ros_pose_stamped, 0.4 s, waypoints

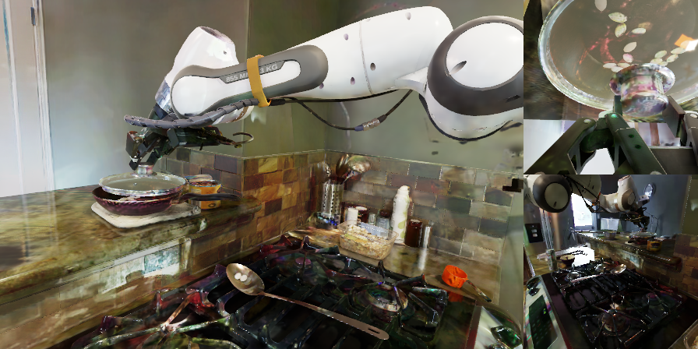R 885 100 286, 61 8 -79, -13 99 1, 43. Camera 211 488 413, 62 -77 -18, -77 -63 6
pose: {position: {x: 0.8848, y: 0.0998, z: 0.2865}, orientation: {x: -0.059, y: 0.943, z: 0.025, w: 0.326}}
gripper: {position: 0.0431}

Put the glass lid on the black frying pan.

pose: {position: {x: 0.8944, y: 0.1064, z: 0.2630}, orientation: {x: -0.075, y: 0.943, z: 0.027, w: 0.323}}
gripper: {position: 0.0026}
